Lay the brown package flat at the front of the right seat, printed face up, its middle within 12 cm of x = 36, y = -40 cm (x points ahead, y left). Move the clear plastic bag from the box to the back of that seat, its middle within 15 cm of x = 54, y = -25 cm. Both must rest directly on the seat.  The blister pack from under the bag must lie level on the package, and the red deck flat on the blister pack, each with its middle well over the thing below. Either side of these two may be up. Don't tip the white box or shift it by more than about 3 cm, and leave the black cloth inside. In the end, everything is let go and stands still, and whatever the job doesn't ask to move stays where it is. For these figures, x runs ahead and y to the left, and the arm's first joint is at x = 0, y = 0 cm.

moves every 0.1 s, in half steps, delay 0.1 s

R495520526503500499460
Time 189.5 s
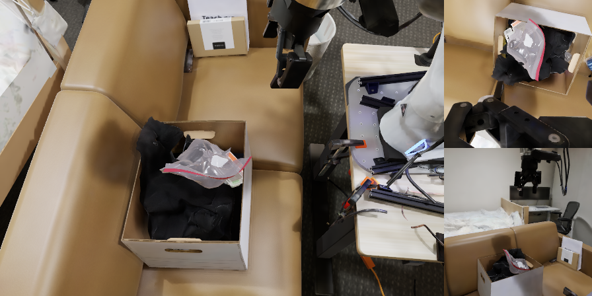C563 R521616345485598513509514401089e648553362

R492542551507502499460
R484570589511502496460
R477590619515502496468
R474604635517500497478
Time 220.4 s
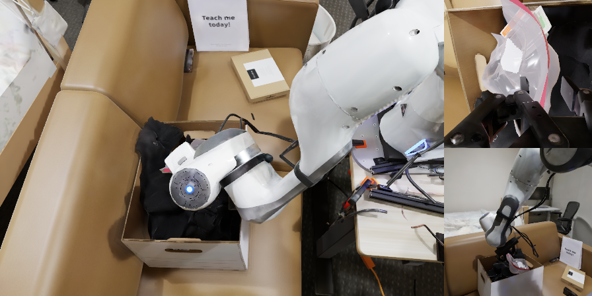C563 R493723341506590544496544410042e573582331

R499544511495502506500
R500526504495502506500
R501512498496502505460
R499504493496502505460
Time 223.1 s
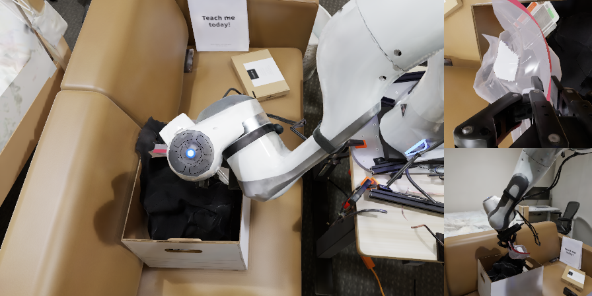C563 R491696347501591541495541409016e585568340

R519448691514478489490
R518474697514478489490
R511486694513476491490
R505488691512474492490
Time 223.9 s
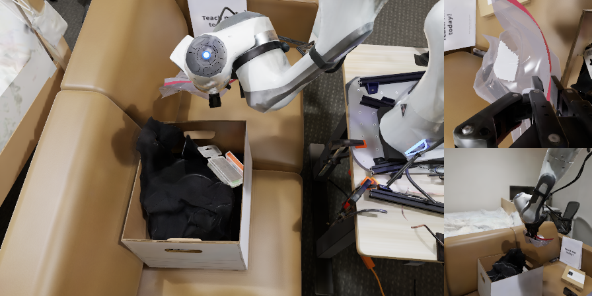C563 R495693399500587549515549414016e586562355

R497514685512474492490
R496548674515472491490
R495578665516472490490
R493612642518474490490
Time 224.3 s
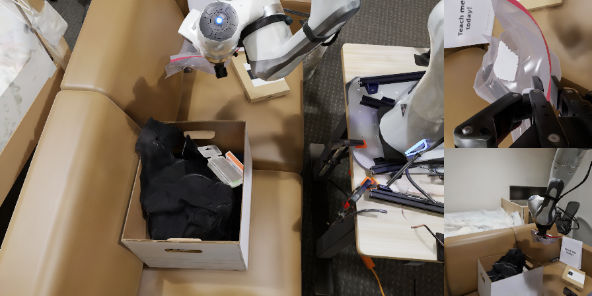C563 R497698422496586551525550417016e580565360

R490636623518476490490
R486654603518476490490
R480662592518478490490
R477664584518480490490
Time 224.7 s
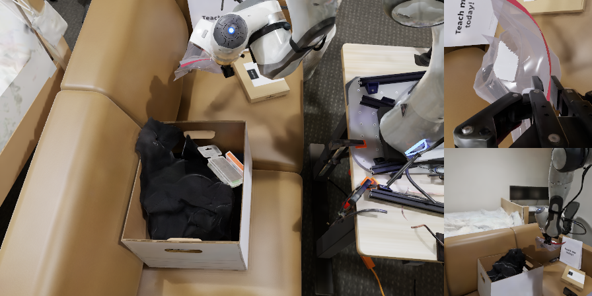C563 R500719434494585553534551421016e566579359

R475664579519482493490
R473650569515486496490
R473636560514488498490
R470624550512492499490
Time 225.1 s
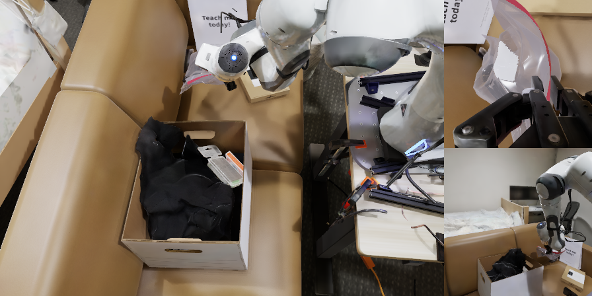C563 R500741439493583555541553426016e553600357

R472616542511494501490
R473610534509496500490
R477610527506498501490
R478594523
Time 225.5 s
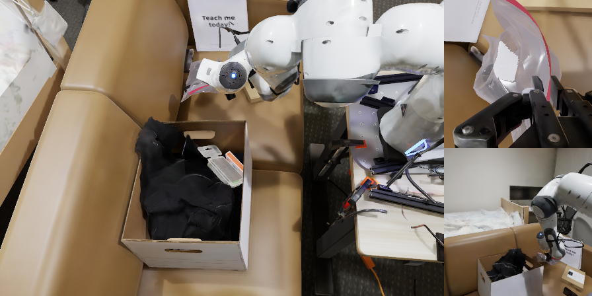C563 R499756442492581557543555428016e548616355

R479578521
R483562523
R483552523
R486548522
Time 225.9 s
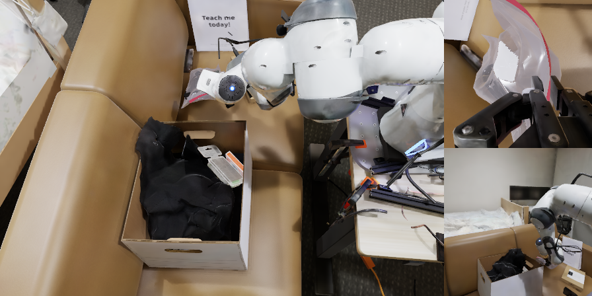C563 R499765442491581558543556429016e546626355

R488548521
R489538519
R492528518
R492520518
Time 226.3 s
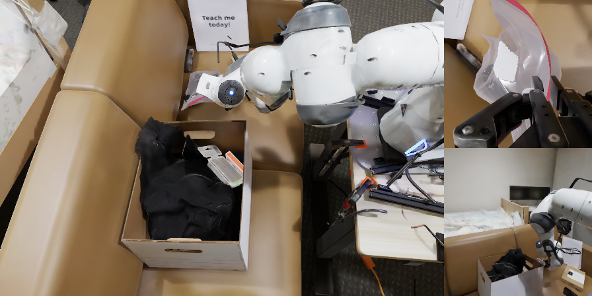C563 R498770443491581558543556429016e546630356

R493514516
R493512516
R494512517
R495512515
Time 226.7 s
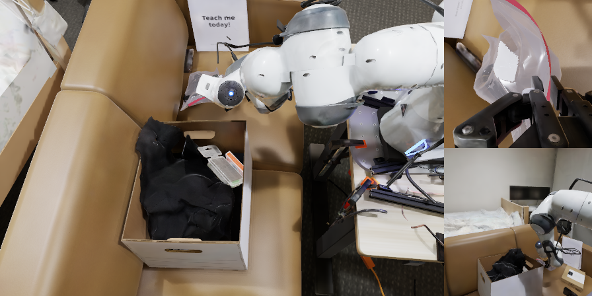C563 R497770443491581558543556429016e546631356

R499510513
R499506506
hold
hold
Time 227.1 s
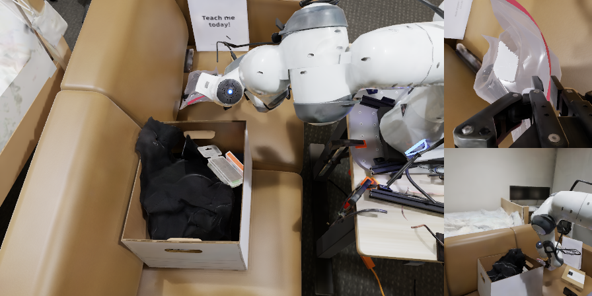C563 R497771445490581558542556429016e546633358

R503500497
R505500498
R505500498
R505500498
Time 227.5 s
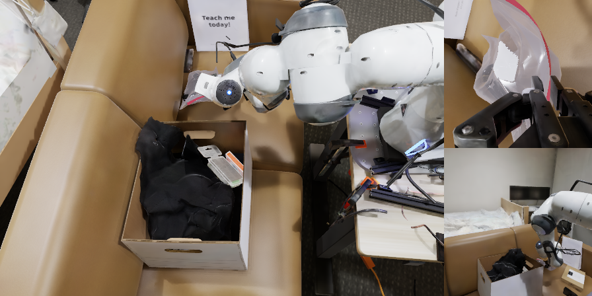C563 R496771445491581559542556429016e546633358

R505500498
R505500498
R504500500
R504500500
R504500500
R504500500
R504500500
R504500500
R504498500
R504498500
R504498500500500500533
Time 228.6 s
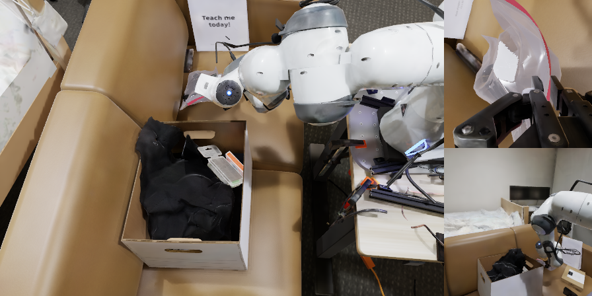C563 R497771445491580559543556429016e546633358

R504498500500500500533
R504498500500500500532
R496498498500500500523
R490496498499500502515
